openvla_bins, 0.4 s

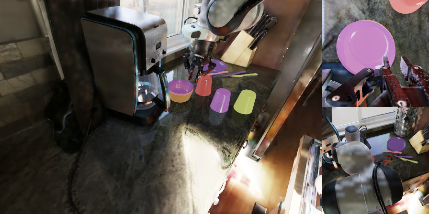R 138 -121 694, -13 74 66, 84 43 -31, 24. Camera 442, 2 -79 -61

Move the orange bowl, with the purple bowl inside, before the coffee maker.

129 142 138 128 128 128 69
